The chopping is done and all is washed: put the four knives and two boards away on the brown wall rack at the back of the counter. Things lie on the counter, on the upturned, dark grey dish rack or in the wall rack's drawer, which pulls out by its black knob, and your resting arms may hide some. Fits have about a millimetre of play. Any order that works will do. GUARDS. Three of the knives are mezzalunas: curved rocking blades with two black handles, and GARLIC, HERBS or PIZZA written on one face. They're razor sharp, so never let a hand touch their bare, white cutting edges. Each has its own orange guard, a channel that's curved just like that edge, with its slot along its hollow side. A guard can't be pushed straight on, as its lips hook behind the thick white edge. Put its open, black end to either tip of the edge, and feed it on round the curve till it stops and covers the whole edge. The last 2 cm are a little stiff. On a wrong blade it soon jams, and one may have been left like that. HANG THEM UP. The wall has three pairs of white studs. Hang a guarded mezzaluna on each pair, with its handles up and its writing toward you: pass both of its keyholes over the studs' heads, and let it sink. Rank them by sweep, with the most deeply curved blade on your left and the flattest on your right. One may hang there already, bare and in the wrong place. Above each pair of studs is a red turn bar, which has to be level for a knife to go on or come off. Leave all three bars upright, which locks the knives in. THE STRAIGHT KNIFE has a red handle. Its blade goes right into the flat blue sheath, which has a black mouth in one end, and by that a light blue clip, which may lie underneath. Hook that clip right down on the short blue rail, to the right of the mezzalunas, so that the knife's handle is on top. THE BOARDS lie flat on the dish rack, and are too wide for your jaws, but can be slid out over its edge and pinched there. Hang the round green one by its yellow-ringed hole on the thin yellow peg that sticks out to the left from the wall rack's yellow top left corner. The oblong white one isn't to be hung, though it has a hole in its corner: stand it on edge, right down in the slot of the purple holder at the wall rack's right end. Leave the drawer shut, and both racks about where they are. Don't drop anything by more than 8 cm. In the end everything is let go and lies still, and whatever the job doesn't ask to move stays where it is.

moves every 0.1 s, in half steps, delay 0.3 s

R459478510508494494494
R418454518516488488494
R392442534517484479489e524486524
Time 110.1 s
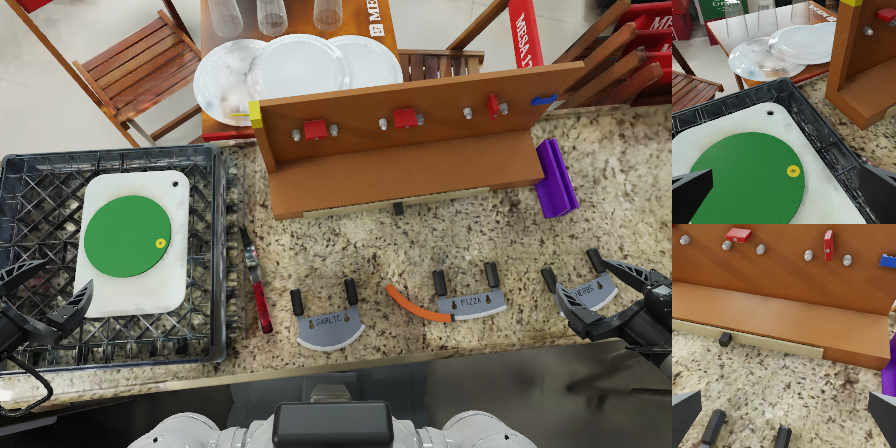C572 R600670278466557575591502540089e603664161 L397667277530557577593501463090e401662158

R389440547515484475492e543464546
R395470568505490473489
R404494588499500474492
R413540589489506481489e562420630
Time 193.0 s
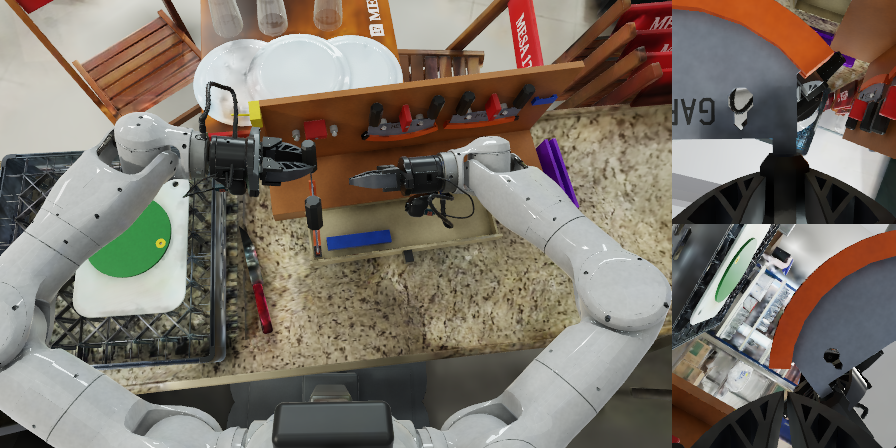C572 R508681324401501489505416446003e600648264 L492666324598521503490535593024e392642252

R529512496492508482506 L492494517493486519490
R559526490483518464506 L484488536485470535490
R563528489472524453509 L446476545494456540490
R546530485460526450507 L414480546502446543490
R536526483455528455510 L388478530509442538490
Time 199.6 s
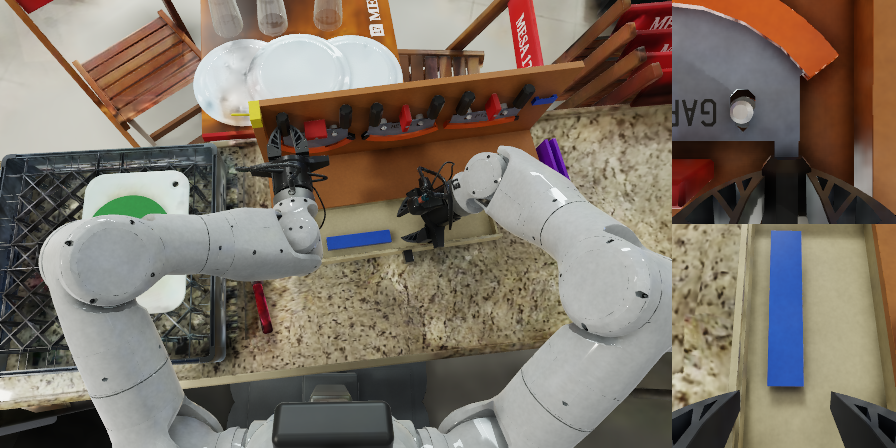C572 R539724314449586492485500599049e580614262 L475691357484521597401501483030e431624272

hold
L500500496
L500500491
L505492467
L510486445
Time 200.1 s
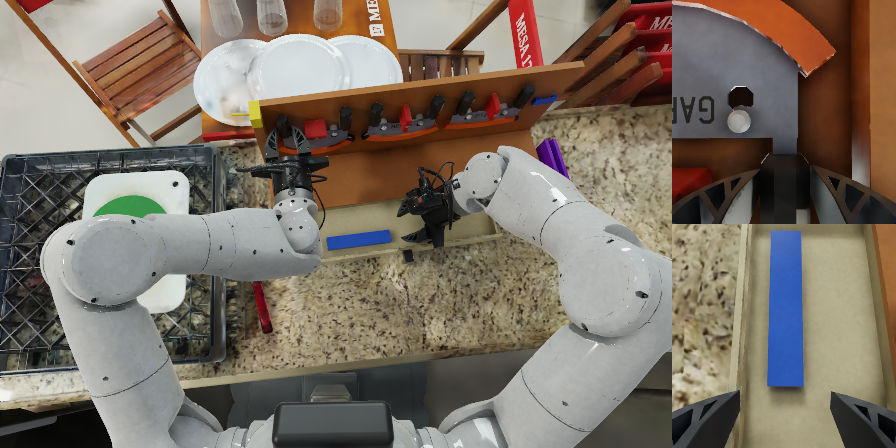C572 R539724314449586492485500599049e580614262 L475692357484521596401500483036e431625273

L541478466500502500476e539470493
L567474493500502500476e557478500
L569478512503502501475
L555492519501500502486
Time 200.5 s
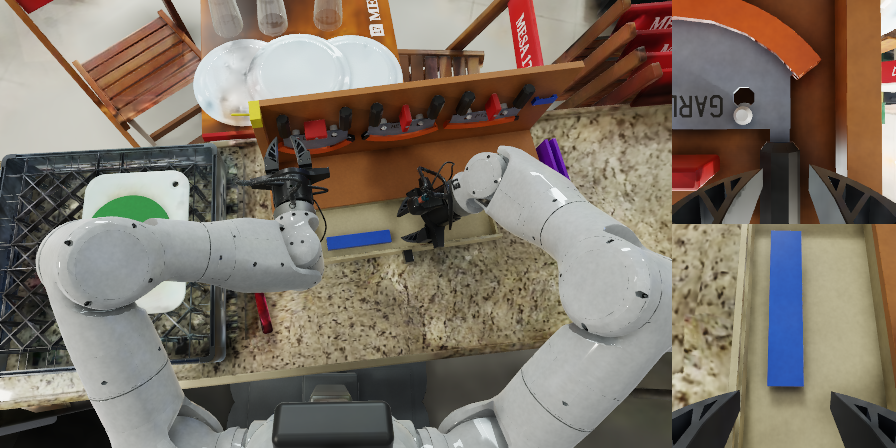C572 R539724314449586492485500599049e580614262 L476691350483522596402500483030e433622272

L520510510
L494520501
L486526498e511498499
L490528498e516498501
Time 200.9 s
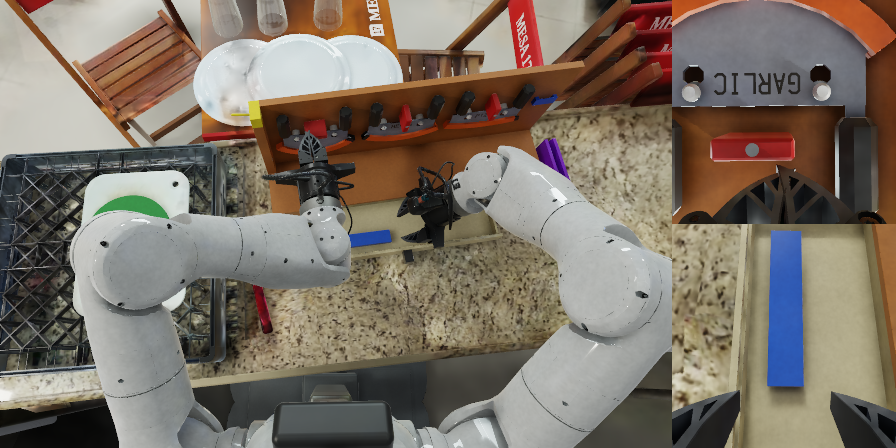C572 R539724314449586492485500599049e580614262 L488688352484521596401500483000e442621273

L504524498
L512528501
L516524501
L518518501
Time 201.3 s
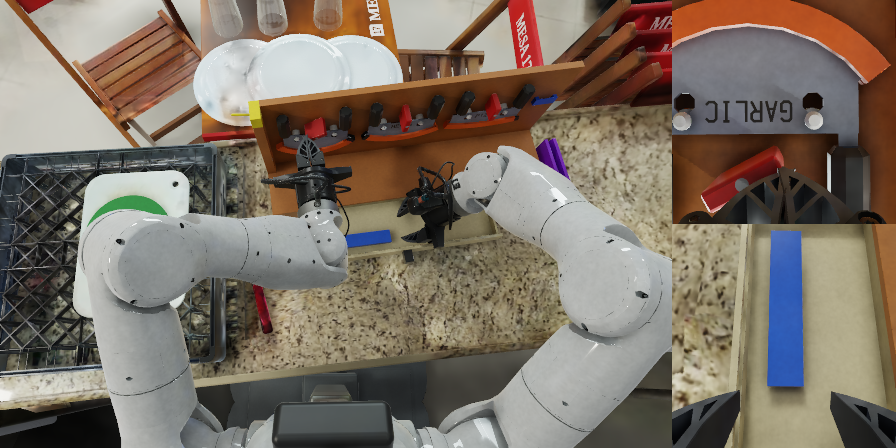C572 R539724314449586492485500599049e580614262 L486692352483521596401500483000e445622273

L513508499
L506502495
L507496477
L509490458
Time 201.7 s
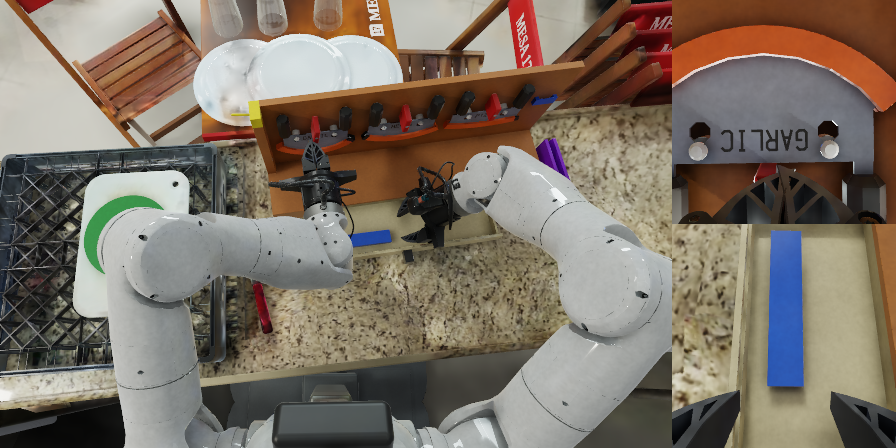C572 R539724314449586492485500599049e580614262 L489696352483521596401500483000e448624275

L513486448e530464479
L513484443e537460474
L509486467
L505494491
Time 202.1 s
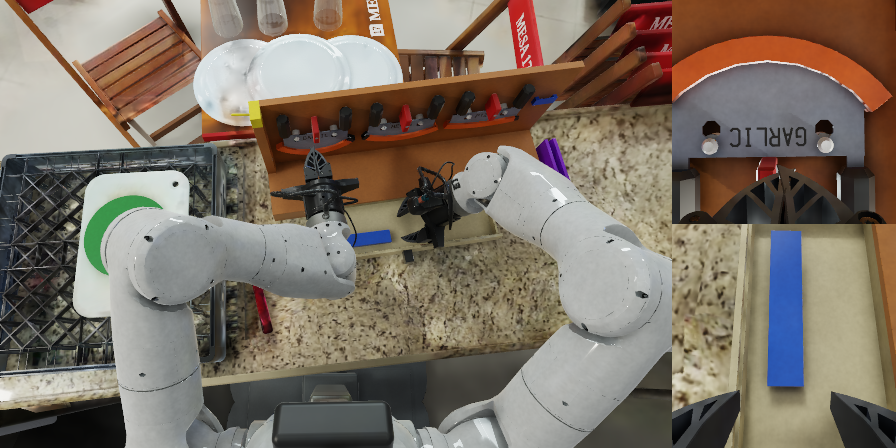C572 R539724314449586492485500599049e580614262 L490696346483522596402500482000e450622274

hold
hold
hold
R481494498513478500500 L473498464493502510514
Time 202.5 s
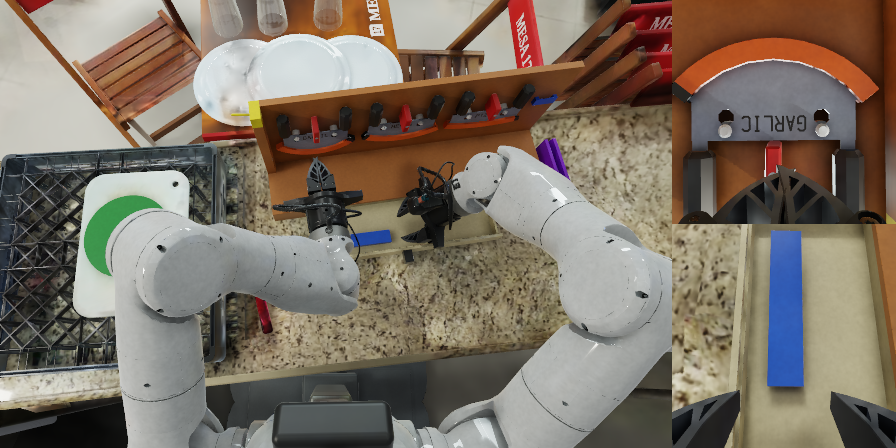C572 R539724314449586492485500599049e580614262 L491694341484521596401500483000e453617271

R461488496529458500500 L445496428487504519507
R454486495535442495500 L434496429472510539505
R460490494537434490500 L440498442460514556500e452432439
R459492497536432488500e481484493 L448496454459520554500e458428427
R460492494535432486500e490488492 L454490462460524556500
R454490495532432488500 L453492464459526554507
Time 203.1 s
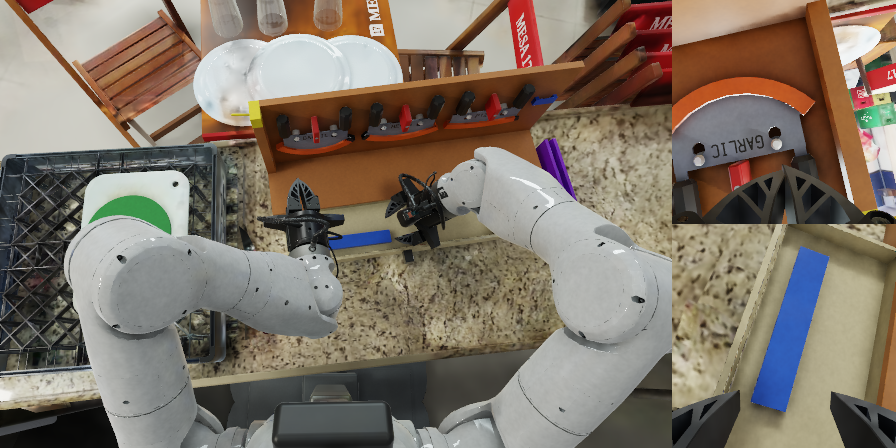C572 R534723314452588494459484590049e577611261 L482695330483531594403480489006e448611267

R455492494530430484500 L459494468459530550507
R456496496527428483500 L457496469458534548508
R456496496522428481500e483504510 L460496470457538546505
R457498498519428480500e485510516 L459494473458540543506
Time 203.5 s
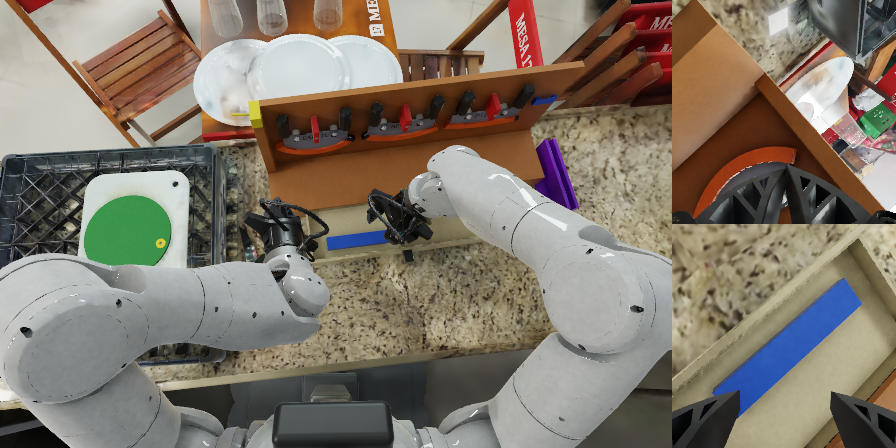C572 R526721314467594498415471545049e572608260 L472697319481556581425439524012e438598251

R457500498518426481500 L461496474458542539500
R459502497514426478500 L461498474459544534506
R458504495511428477500 L461500474458546533500
R460502494507426477500 L463504473454550530506
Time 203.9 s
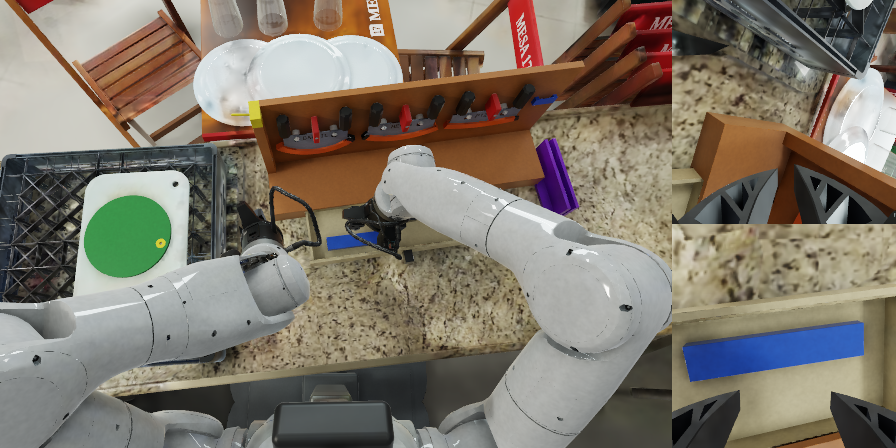C572 R518721314482598500402482489049e567609262 L463698311480574564463434565020e428595239

R463502491504426476500e475526527 L457504469451558532500e534466449
R462502493502428475500 L444502464445568534506e551454443
R462502489497428475500 L425496462443574539500e546464457
R460500490495428474500 L422496463445574534506e522484477
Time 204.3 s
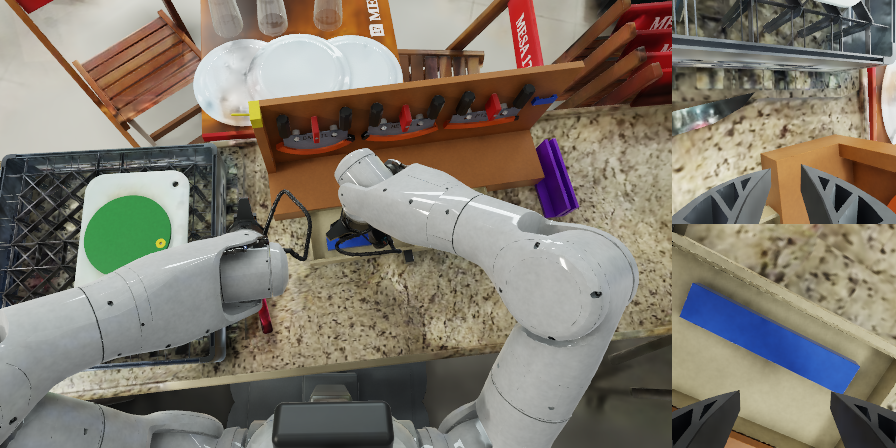C572 R511721313500600503422501437049e560611266 L459700306483586548500452587027e417598236

R470498492494428468500e392490486 L435496473455564523500
R469498495489432466500e387502484 L453502473459560510500
R464500494486434465500 L456506472458558504500
R464510493488450470500 L455510470458560500500
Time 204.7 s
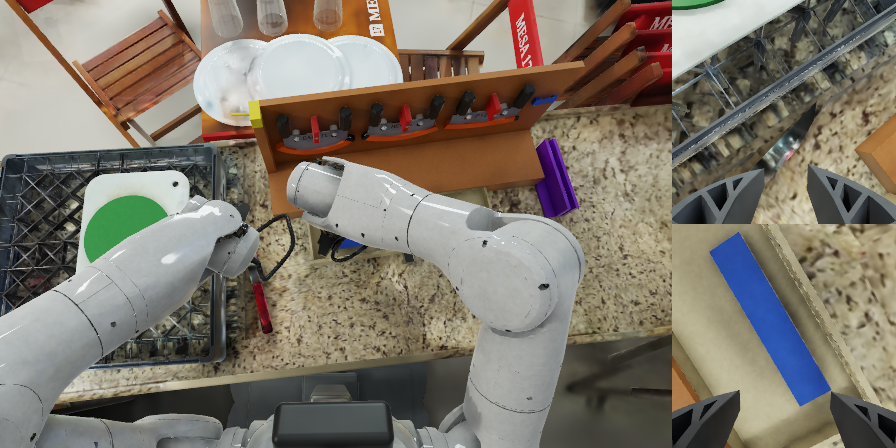C572 R504721311514599504462509408049e550613268 L450701299483596524548487587034e423593230

R464520488491466476500 L454512468458560495500
R479516492494484487500 L452512467469544495500
R493506499 L449512466480530494500
R502500504 L470508478489514496500
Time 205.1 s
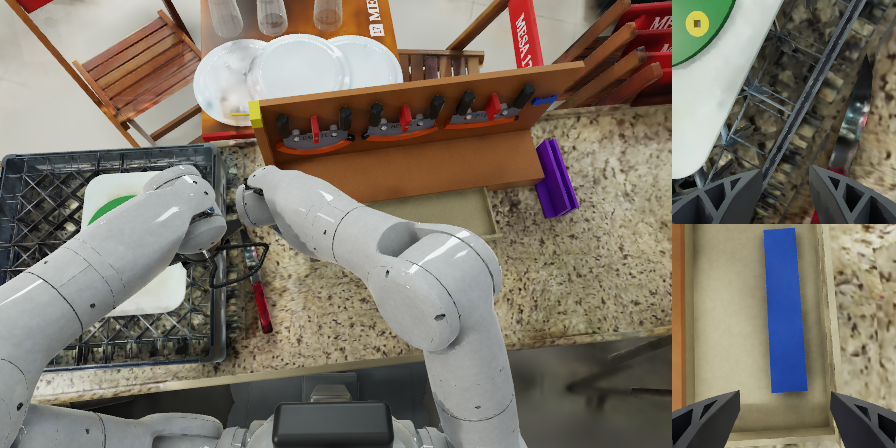C572 R497722309536593506511502401049e527616264 L439702291484599497586515548036e417597233

L491502495
hold
hold
R512528501502500499492
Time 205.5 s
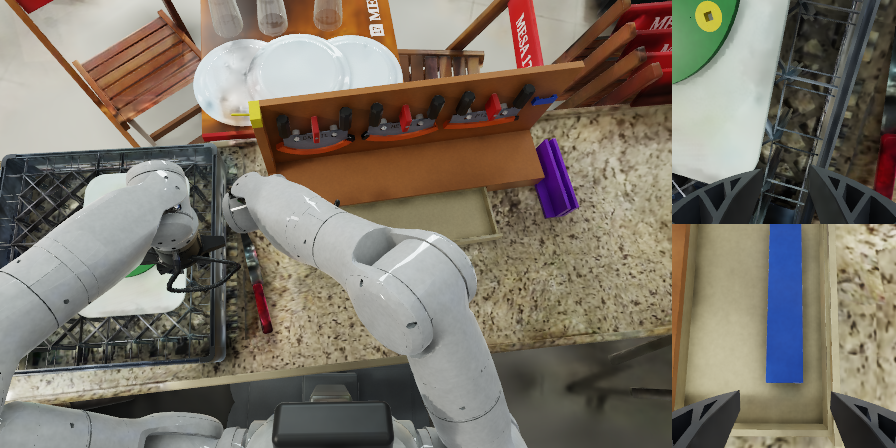C572 R495723308539592506516500401049e522618264 L432704286486598487594518529036e410601233

R521552502500500500492
R529562496497502499495
R529560500
R523550498
R517536499
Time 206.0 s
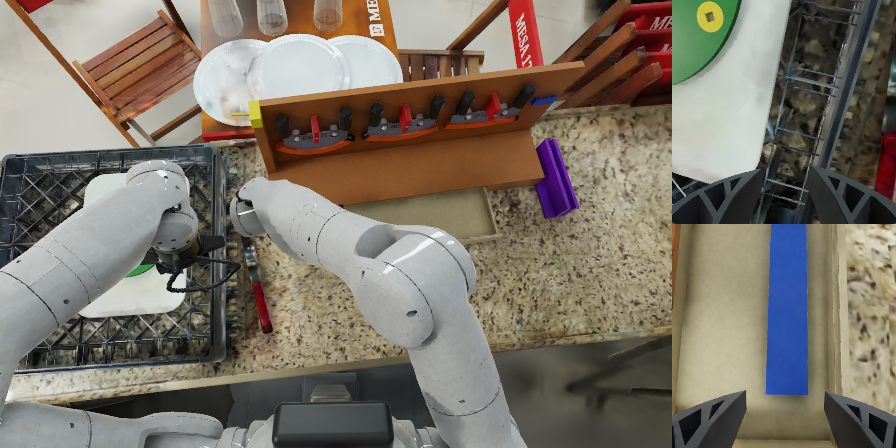C572 R497729309539592507516501401042e523621266 L432704286486598487594518529036e410601233

R511522499
R508514498
R504506500
hold
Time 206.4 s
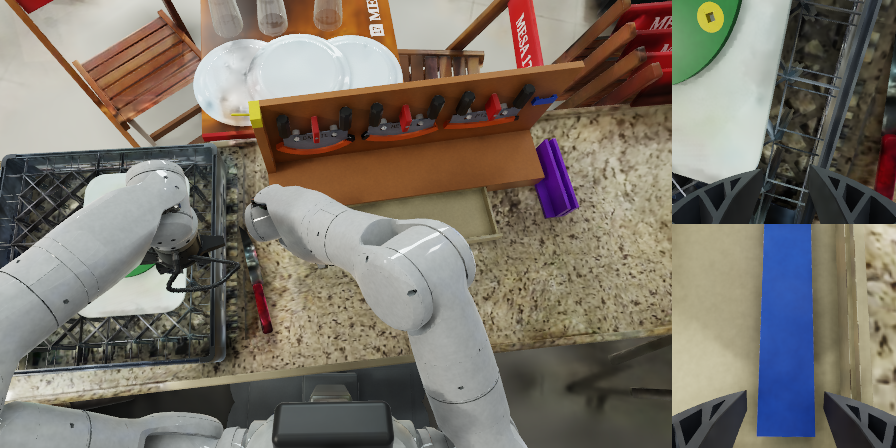C572 R501738309539592507516501401042e525625270 L432704286486598487594518529036e410601233

R502500499500500500460
R502500499500500500460
R500500500500500500470
R500500500500500500470
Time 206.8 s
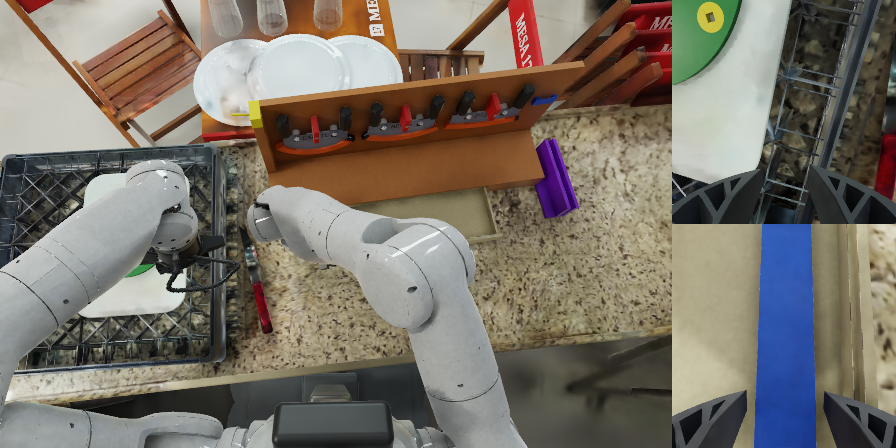C572 R502740309539592507516500401036e525626270 L432704286486598487594518529036e410601233

R500500500500500500470
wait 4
R516458506 L537512494
R534416513 L574526488
R564402534505512511490 L593546477
R586412539505522520490 L595558472
R604424544507530530490 L591568467
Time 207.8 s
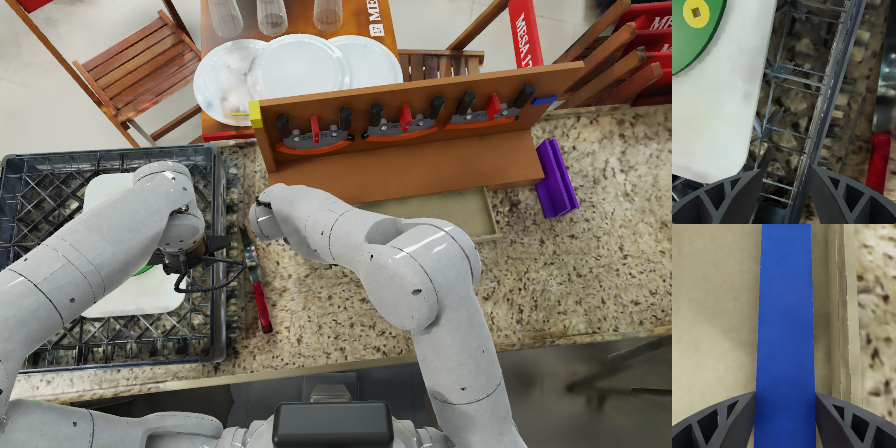C572 R504734309539592506516499401030e528622269 L437705286486598487594517530036e412600235

R608432547510534537490e630448467 L586574467
R615442548513538542490e639462458 L561570470
R618446551517540543490 L538564473
R618454551522544547490 L517536484
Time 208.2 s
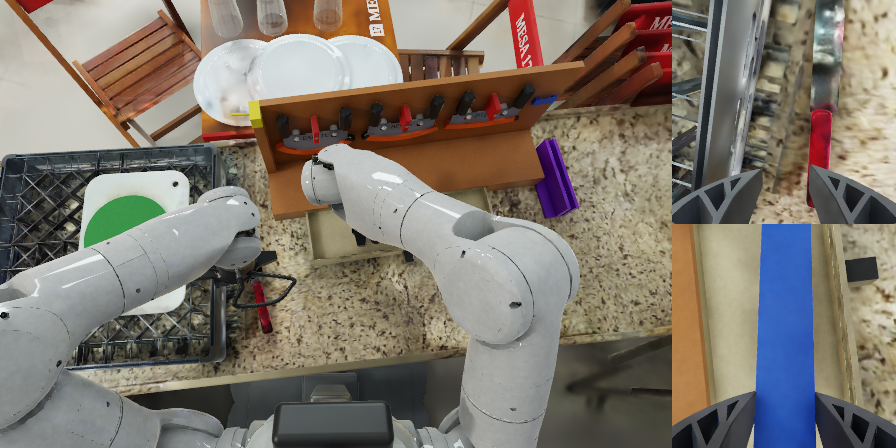C572 R521718317524597505499505400030e549610264 L456717281486598488594517530036e423600246

R616456552525546550490 L505512491
R618460551529546548490 L500504500
R617462554532548549490
R618464556533550548490
